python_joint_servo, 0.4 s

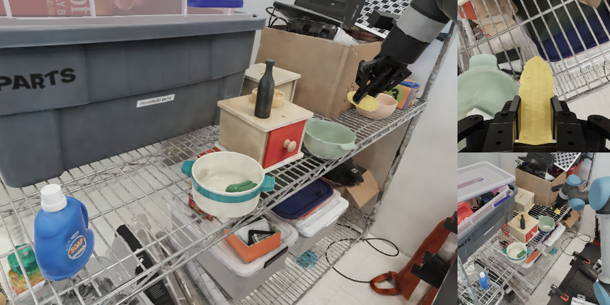R joints -222 -55 100 -150 -78 -17, 632 -315 134, 33 -2 -94, -37 -92 -11, 22. Camera 357 366 356, 61 -60 -52, -66 -75 8
arm.servo_j([-3.869, -0.968, 1.741, -2.610, -1.363, -0.301])
arm.gripper.move(0.022)

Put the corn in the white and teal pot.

arm.servo_j([-3.551, -1.106, 1.968, -2.759, -1.631, 0.516])
arm.gripper.move(0.000)
